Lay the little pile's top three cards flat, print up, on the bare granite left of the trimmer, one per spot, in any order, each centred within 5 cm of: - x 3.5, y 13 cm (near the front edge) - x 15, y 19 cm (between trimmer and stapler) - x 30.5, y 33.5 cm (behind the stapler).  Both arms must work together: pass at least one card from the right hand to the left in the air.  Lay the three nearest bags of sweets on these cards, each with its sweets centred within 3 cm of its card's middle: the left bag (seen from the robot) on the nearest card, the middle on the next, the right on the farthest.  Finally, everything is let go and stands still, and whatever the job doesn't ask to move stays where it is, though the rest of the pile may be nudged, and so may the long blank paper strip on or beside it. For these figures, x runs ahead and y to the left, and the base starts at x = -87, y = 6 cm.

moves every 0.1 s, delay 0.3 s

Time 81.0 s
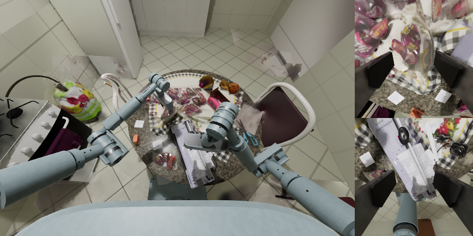C560 R523647290503599514599499486073e580632266 L480676371512599511566500424079e420611290 E500560

L499503503e500499501
hold
hold
hold
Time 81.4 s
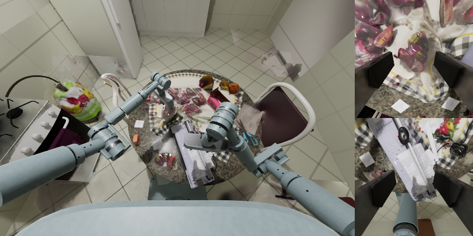C560 R523647290503599514599499486073e580632266 L480679375513599511564500423079e422607293 E500560

hold
L501506500500501500500
L501511500500503499500
L500513499
L499514499e493497505
L500514500e492496506
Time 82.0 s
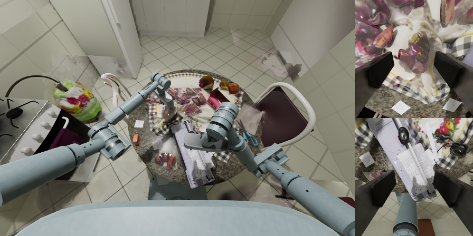C560 R523647290503599514599499486073e580632266 L481680375514598511562500422079e421606294 E500560

L498513501
L499512499
L500510499
L500508500
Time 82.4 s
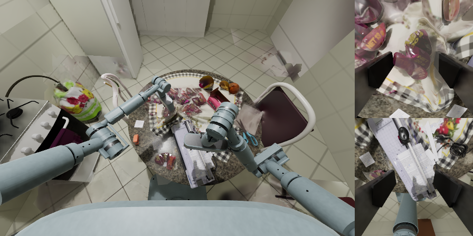C560 R523647290503599514599499486073e580632266 L481686375515598511562499422079e420606294 E500560

L500507500e495496505
L500504499500500501495e494496505
L498501500500500501495
L500500500500500500492
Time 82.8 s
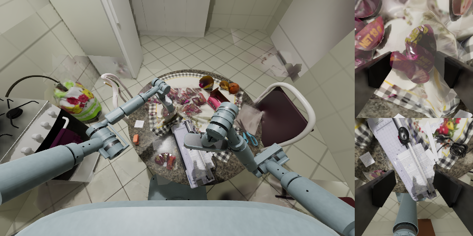C560 R523647290503599514599499486073e580632266 L480689375514598511562500421079e420605295 E500560

L500501500500500500492
L500501500500500500492
L500500500500500500492
L500501499500500500492
